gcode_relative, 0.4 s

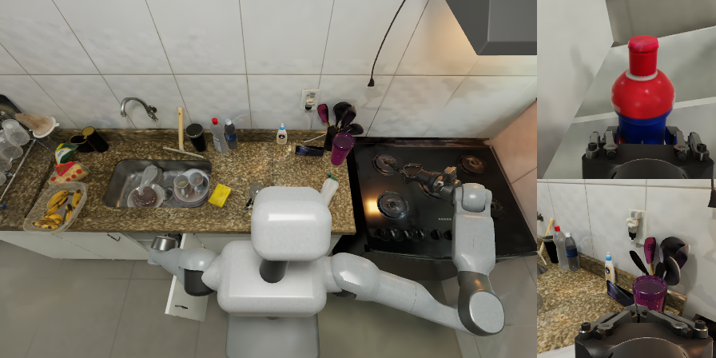R 448 -471 347, 69 59 -42, 64 -76 0, 0. L 358 530 -387, 39 -8 -92, 18 98 -1, 57. Camera -162 -4 1275, 50 2 -87, 2 -100 -1

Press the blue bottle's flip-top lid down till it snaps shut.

T2 G91 G1 X-0.5 Y0.5 Z0.1 A0.0 B0.0 C0.0 S23.7
